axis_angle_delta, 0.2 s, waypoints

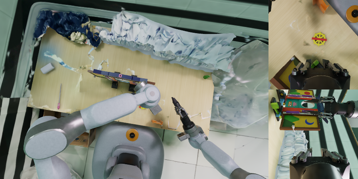R 501 -207 184, 77 62 14, -12 -8 99, 25. L 489 -23 159, 0 3 -100, -70 71 2, 34. Camera 473 15 987, 6 2 -100, 15 -99 -1

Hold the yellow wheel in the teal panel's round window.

right position: 0.0 0.0 0.0; rotation: 0.00 0.39 -0.92 0.1; gripper: 2.6
left position: -3.4 -1.5 -7.6; rotation: -0.15 0.23 -0.96 3.6; gripper: 3.4
